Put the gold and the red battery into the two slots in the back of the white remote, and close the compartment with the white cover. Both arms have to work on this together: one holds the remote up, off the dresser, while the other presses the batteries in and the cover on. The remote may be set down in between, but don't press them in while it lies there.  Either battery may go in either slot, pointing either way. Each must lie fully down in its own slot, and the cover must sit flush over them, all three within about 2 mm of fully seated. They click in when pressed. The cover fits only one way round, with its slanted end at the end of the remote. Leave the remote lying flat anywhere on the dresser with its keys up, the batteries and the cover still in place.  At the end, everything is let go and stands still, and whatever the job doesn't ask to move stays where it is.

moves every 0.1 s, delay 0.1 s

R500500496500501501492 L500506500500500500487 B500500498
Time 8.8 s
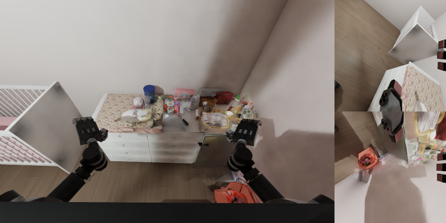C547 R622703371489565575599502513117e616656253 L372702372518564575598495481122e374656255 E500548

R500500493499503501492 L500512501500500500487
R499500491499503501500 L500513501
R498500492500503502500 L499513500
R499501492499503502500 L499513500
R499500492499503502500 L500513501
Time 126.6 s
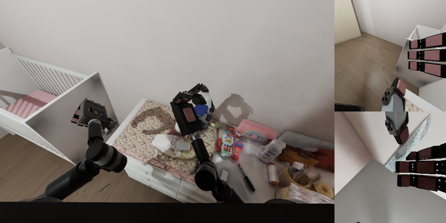C546 R543593362557477579447416514014e585652245 L403645355509591540591508460061e391645272 E500548

R430514496503492466500e500500505
R435521493504492467500e500499505
R442527490505492470500e500500506
R449531488504492473500e500499505
R458532488504492476500e500499504
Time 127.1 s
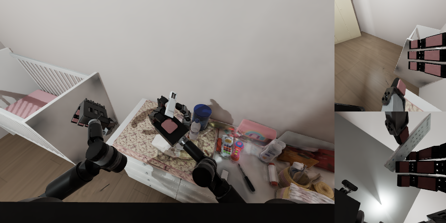C546 R501604358513444582404472496014e585652249 L403645355509591540591508460061e391645272 E500548

R464531487505492478500e499499504
R473528489502493482500e500500503
R480524489502494486500e500500502
R486518492502496490500e500500502
R493510496501498495500e500500501
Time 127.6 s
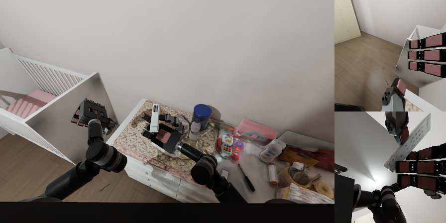C546 R485619352482439577402508482014e584651250 L403645355509591540591508460061e391645272 E500548

R498503498e500500500
hold
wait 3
B499496495
B499492489
B499489484
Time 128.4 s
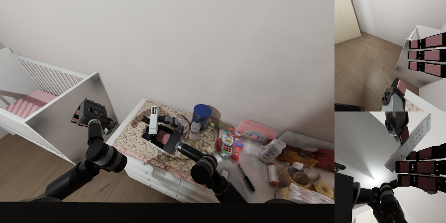C546 R484621351478440577403512481014e585651250 L403645355509591540591508460061e391645272 E500548

B499486480
B500484478
B501483477
B501483476
B501483476
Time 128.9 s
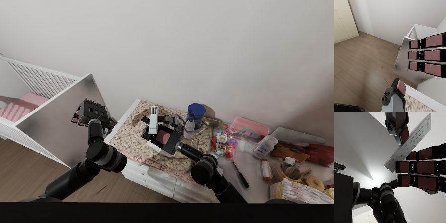C547 R484622350476440576403512479014e586652252 L403646353508591540592508462061e392646270 E500548

B501483475
B501483475
B501483475
B501483475
B501484475
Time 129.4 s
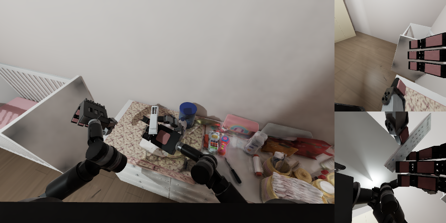C547 R486622350478440577403512481014e587652250 L405646355509591540591508460061e393647272 E500548

B501484475
B501484475
B502483475
B502483475
B502483475
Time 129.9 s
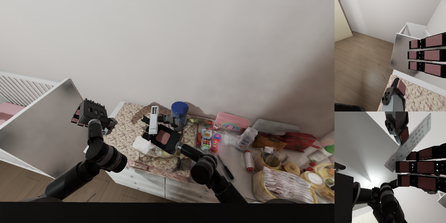C547 R483623348477440576403512480014e584653249 L402647352509591540592508461061e390648269 E500548

B501483475
B501483475
B501483475
B501483475
B502483475
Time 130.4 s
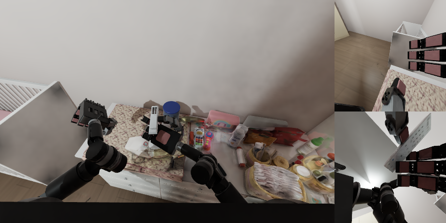C546 R486623351478440577402512481014e587653251 L405647356509591540591508460061e393647273 E500548

B502484475
B502484475
B501484475
B501483475
B501483475
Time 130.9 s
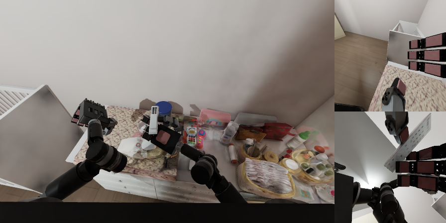C547 R489620346477440576403512480014e591650247 L408644350509591540592508461061e397644266 E500548

B502483475
B502483475
B502483475
B502484475
B501484475
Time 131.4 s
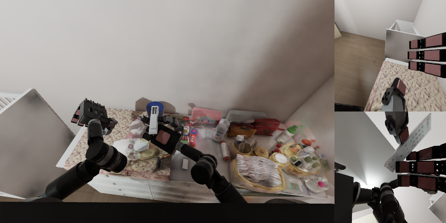C547 R487622349477440576403512480014e588652249 L406646352509591540592508461061e394646269 E500548

B501484475
B501484475
B502483475
B502483475
B502483475
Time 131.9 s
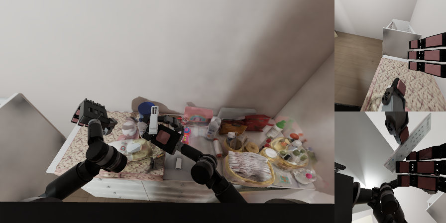C546 R484620352478440577403512481014e585650252 L403644357509591540591508460061e391645273 E500548

B502483475
B502484475
B502484475
B502484475
B501484475
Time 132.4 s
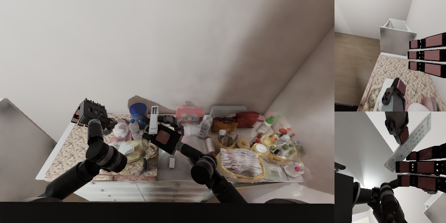C547 R483620349478440577403512481014e584650249 L403644354509591540591508460061e390644270 E500548

B501483475
B501483475
B501483475
B501484475
B501484475
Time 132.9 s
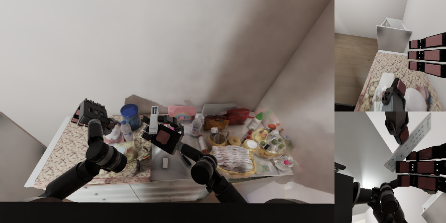C547 R487622349477440577403512481014e588652249 L406646353509591540591508460061e394647270 E500548

B501484475
B501484475
B501483475
B501483475
B500483475
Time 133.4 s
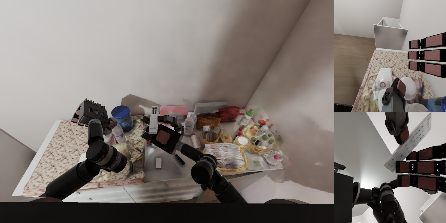C547 R486622351477440577403512481014e587652251 L405646355509591540591508460061e393646272 E500548

B500483475
B500484475
B499484475
B499484475
B499484475
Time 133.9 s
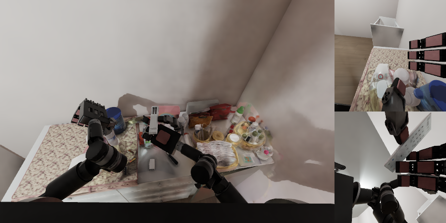C547 R490624351478440577402512481014e591654250 L409648356509591540591508460061e397648273 E500548

B499483475
B499483475
B499483475
B499483475
B499483475
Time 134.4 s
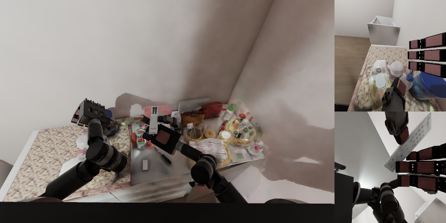C547 R486623347477440576403512480014e588653248 L405647351509591540591508460061e394648268 E500548

B499483475
B500483475
B500483475
B500483475
B499484475
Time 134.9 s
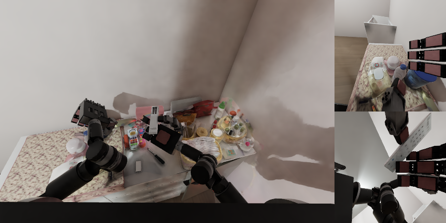C547 R488621344477440576403512480014e589651245 L407645348509591540592508461061e395645265 E500548

B499484475
B499484475
B499483475
B499483475
B499483475
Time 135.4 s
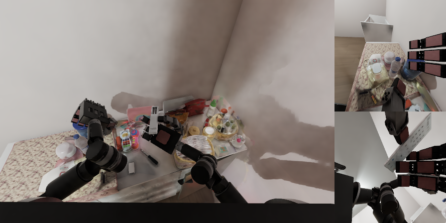C547 R485621350477440576403512480014e586651251 L404645354509591540591508460061e392645271 E500548

B499483475
B500483475
B500483475
B500483475
B500483475
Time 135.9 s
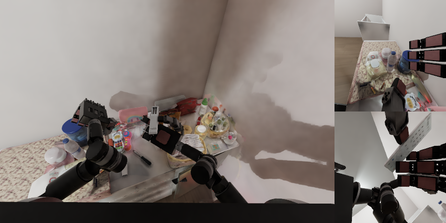C547 R485620348477440576403512480014e586650248 L404644352509591540591508460061e392645269 E500548

B499483475
B499483475
B499483475
B499483475
B500483475
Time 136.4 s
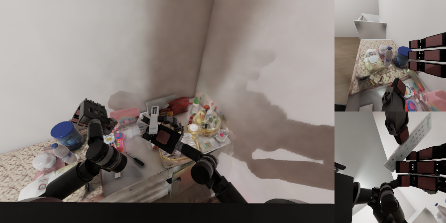C547 R487622350476440576403512479014e590652252 L406646353508591540592508462061e396647270 E500548

B500483475
B500483475
B500483475
B500483475
B500483475
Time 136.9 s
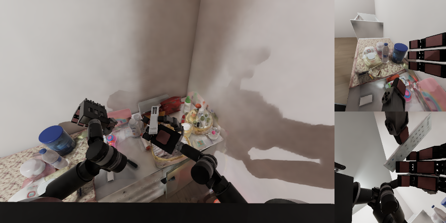C547 R487623348478440577403512481014e588653248 L406647353509591540591508460061e394648270 E500548

B499483475
B499483475
B499483475
B500483475
B500483475
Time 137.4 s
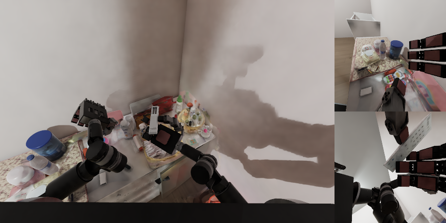C547 R487619345476440576403512479014e590649247 L406643348508591540592508462061e396643264 E500548

B500487481
B500491487
B500494491
B500496495
hold
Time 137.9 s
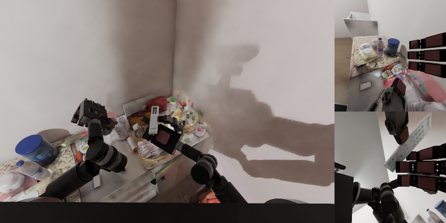C547 R486622350477440576403512480014e588652251 L405646354509591540592508461061e394646270 E500548

hold
hold
hold
L499503501500501500500e496501498
L495511503499503499500e486503495
L489522504498506498500e472504491
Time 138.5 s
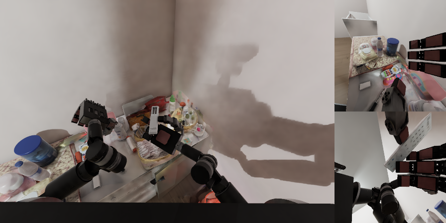C547 R485622350476440576403512479014e588652251 L404647354510591540591508460061e391646269 E500548

L485531504497509497500e460505485
L482539500495510495500e451503480
L480545494493511493500e442499476
L479548486492513492500e435493471
L479548475490513490500e432486467
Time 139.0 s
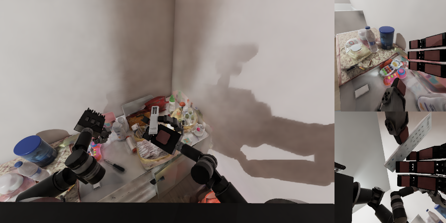C547 R485622350476440576403512479014e588652251 L397667354527592528582493443061e366646259 E500548

L480546464487512488500e432479466
L483540454486511487500e435471465
L485533446485509486500e438464465
L488525441485507485500e444459468
L490515439485506486500e451456471
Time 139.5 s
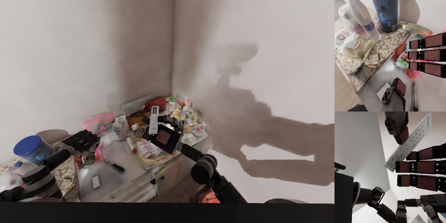C547 R485622350476440576403512479014e588652251 L390689330555583497561457433061e332632241 E500548

L491507441484504488500e459456477
L495501447486502489500e468459482
L497497456489502491500e475464485
L497496467491501493500e483473490
L498497482495500496500e491484495
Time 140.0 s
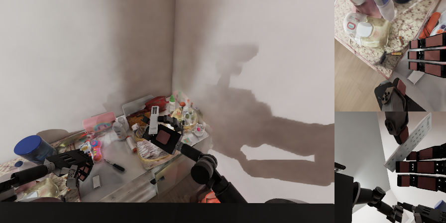C547 R485622350476440576403512479014e588652251 L388691302572564474544429445061e313611230 E500548

L499499494e497495498
hold
hold
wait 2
L500501499
L499501498
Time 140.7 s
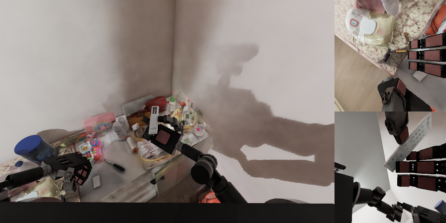C547 R485622350476440576403512479014e588652251 L388690299573562472542426447061e311608229 E500548

L499501498
L499502498
L499502498
L499502498
L498502498
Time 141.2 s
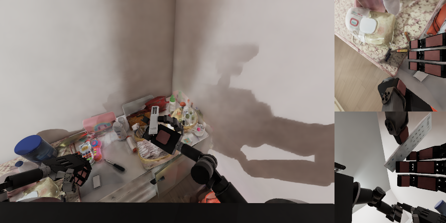C547 R485622350476440576403512479014e588652251 L387691297573562472542426447061e311607228 E500548

L498501498500499500500
L499501498
L499502498
L499502498
L499502498
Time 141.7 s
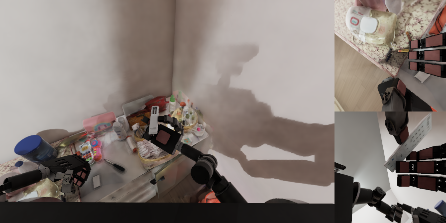C547 R485622350476440576403512479014e588652251 L387691297573562473542426447061e311607226 E500548

L499502498
L499501498
L499501498
L499502499
L499502499
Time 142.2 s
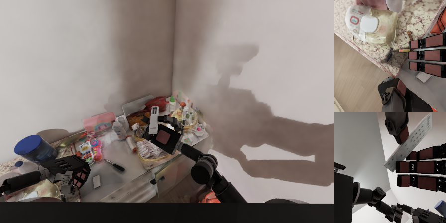C547 R485622350476440576403512479014e588652251 L386692296574562473542426447061e311607225 E500548

L499501498500499500500
L498501498
L499502498
L499502498
L499502498
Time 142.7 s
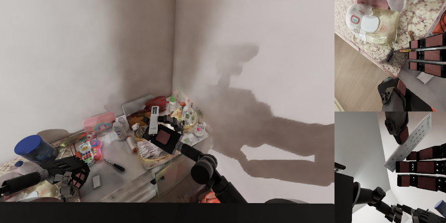C547 R485622350476440576403512479014e588652251 L386693295574562473543426448061e311607224 E500548

L499502498
L499501498
L499501498
L499502498
L499502498
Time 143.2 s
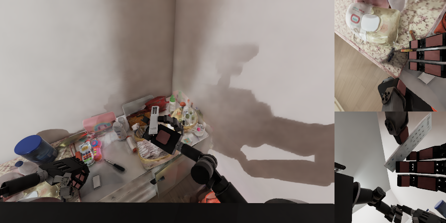C547 R485622350476440576403512479014e588652251 L385693294574562473543426448061e311606223 E500548

L499501498500499500500
L499502498
L499502498
L499502498
L499502498
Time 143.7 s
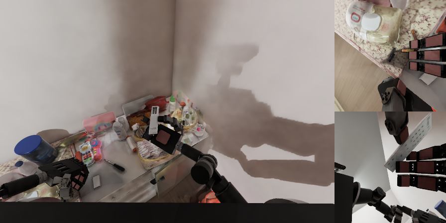C547 R485622350476440576403512479014e588652251 L385694293574562474543426448061e311606222 E500548

L499502498
L499502498
L499502498
L499502498
L499502498
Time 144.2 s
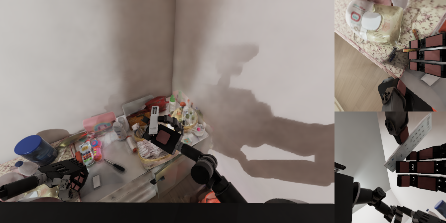C547 R485622350476440576403512479014e588652251 L384695292574562474543426448061e311606221 E500548

L499502499
L499502499500499500500
L499501498
L499502498
L499502498
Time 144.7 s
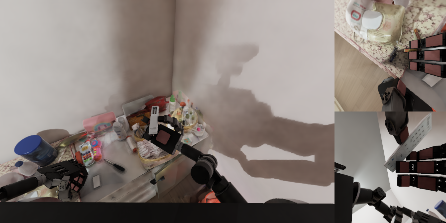C547 R485622350476440576403512479014e588652251 L384695291574562474544426448061e311606219 E500548

L499502498
L499502498
L499502498
L499502498
L499502498
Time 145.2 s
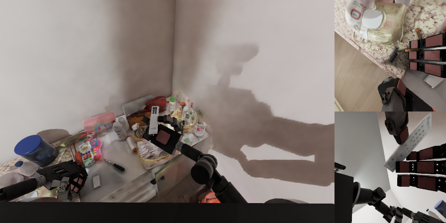C547 R485622350476440576403512479014e588652251 L383696290574562474544426448061e312606218 E500548

L499501499
L499502499
L500503500
L500503500
hold
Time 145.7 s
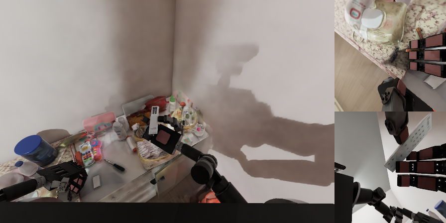C547 R485622350476440576403512479014e588652251 L383697290574562475544426448061e312606218 E500548

L500502499
L500503499
L500503500
L500502500
L500502500
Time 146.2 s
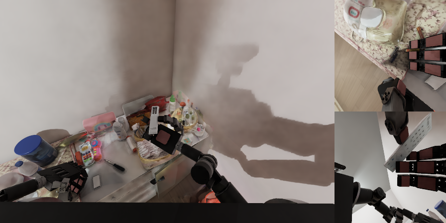C547 R485622350476440576403512479014e588652251 L383698290574562475544426448061e312607217 E500548

L500503500
L500503500
L500502500
L500500500
hold
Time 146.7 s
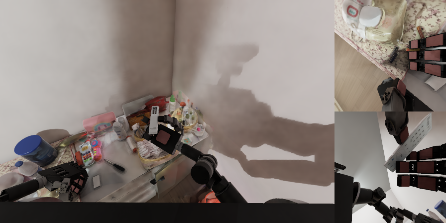C547 R485622350476440576403512479014e588652251 L383699290574562475544426448061e313608217 E500548

hold
hold
L500502500
L500502500
L500502500
L500502500
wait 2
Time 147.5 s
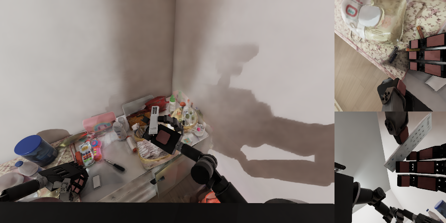C547 R485622350476440576403512479014e588652251 L383700290574562475544427448061e313608217 E500548

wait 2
L499500499
hold
L503500502499492500500
L507500505499484500500
L510500506500483500500
L510500506500484500500
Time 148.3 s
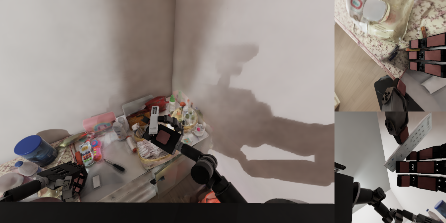C547 R485622350476440576403512479014e588652251 L384700292577562486552426457061e317614215 E500548

L510500506500484500500
L509500507500483500500
L508500508501484499500
L508500508501484499500
L506500507500483500500
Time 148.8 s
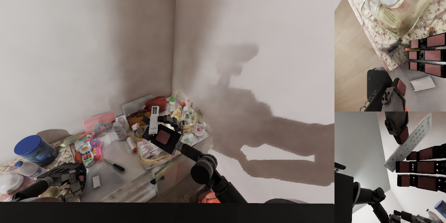C547 R485622350476440576403512479014e588652251 L388700296577562512563427475061e330627211 E500548

L506500508500484499500
L505500509500484499500
L505500509500483500500e533523501
L504500509500484500500e534521502
L504500509500484499500
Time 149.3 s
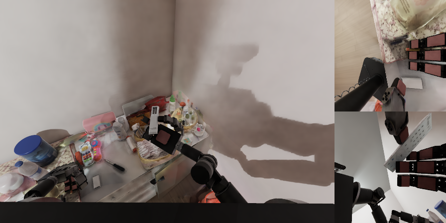C547 R485622350476440576403512479014e588652251 L390700300569563536568427497061e346639212 E500548

L503500509500483500500
L502500509500483500500
L502500509500484500500
L501500508500484500500
L501494505501491499500
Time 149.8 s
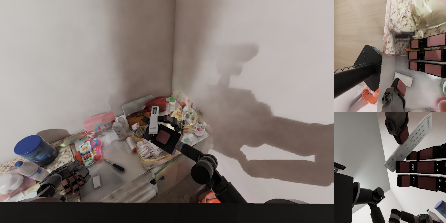C547 R485622350476440576403512479014e588652251 L391700305553563557566427519061e361647216 E500548

L501488502
L500479501
L501471501
L501482501
L501496501
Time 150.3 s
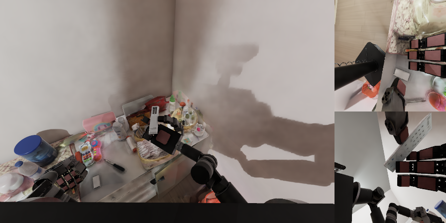C547 R485622350476440576403512479014e588652251 L391690305551562559564426522061e365650220 E500548

hold
hold
L497501501500502503500e497500501
L489502502502507510500e488496501
L480504503504513518500e476492499
L474505501505519525500e467487499
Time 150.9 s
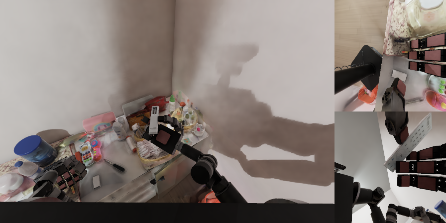C547 R485622350476440576403512479014e588652251 L388690306549566557573434514061e361648220 E500548

L474505499506525530500e460482498
L477506495505529532500e458479499
L483508489503532532500e459476499
L489510483502534531500e461474498
L493512476500533527500e465474498
